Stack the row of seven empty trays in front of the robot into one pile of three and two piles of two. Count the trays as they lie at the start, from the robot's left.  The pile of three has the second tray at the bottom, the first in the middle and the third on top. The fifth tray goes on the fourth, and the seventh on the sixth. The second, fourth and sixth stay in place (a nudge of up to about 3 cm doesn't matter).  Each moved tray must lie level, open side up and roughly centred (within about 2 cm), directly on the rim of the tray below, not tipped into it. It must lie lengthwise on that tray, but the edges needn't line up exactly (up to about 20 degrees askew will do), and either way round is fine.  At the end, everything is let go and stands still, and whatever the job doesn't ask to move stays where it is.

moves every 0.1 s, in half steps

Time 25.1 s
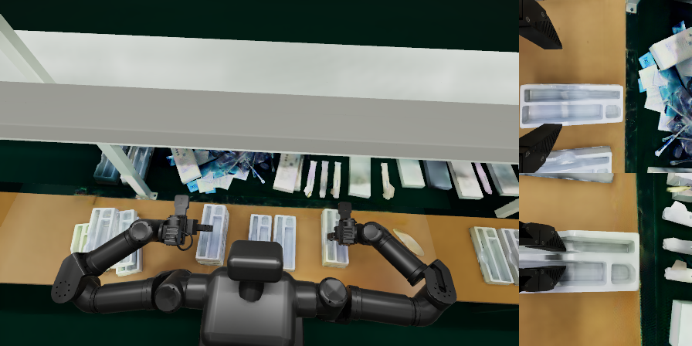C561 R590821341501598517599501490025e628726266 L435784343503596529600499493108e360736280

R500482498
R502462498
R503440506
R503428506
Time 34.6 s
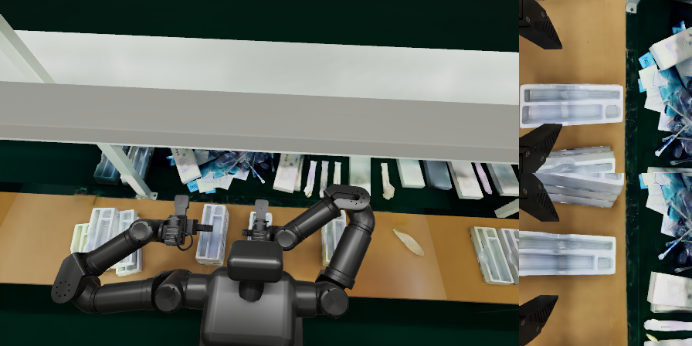C561 R505795339502596529600500491108e580711337 L435784343503596529600499493108e360736280

hold
hold
hold
hold
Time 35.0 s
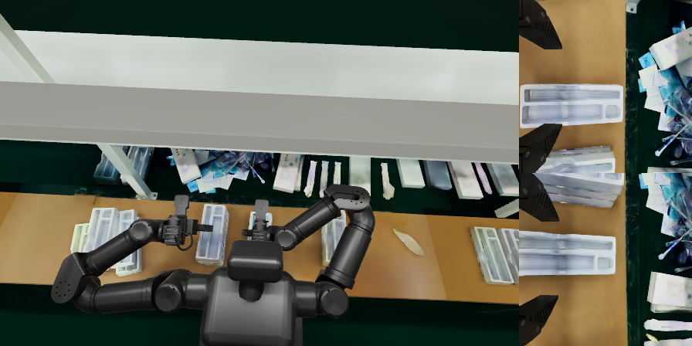C561 R505795339502596529600500491108e580711337 L435784343503596529600499493108e360736280

done
